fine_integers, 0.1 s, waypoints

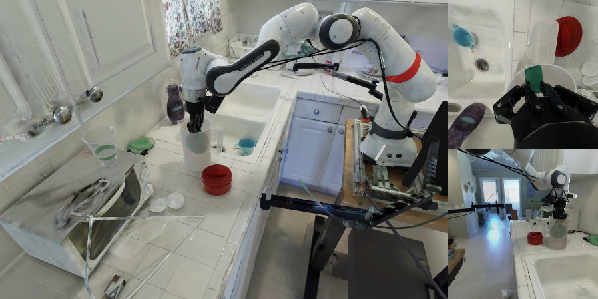R 722 240 151, 1 1 -100, -7 100 1, 29. Camera 321 1041 780, 26 -74 -62, -94 -33 0
72247,24049,15141,-1072,31284,144,2936

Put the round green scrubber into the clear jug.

72590,24154,14946,-1045,31235,62,4307
